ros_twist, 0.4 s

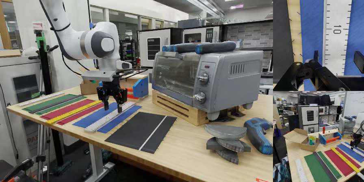R 509 54 29, -3 0 -100, -5 100 0, 62. Camera -16 -410 305, 81 52 -28, 53 -85 -5

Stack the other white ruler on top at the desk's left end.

twist: {linear: {x: 0.000, y: 0.001, z: -0.021}, angular: {x: 0.00, y: -0.02, z: 0.00}}
gripper: {position: 0.062}
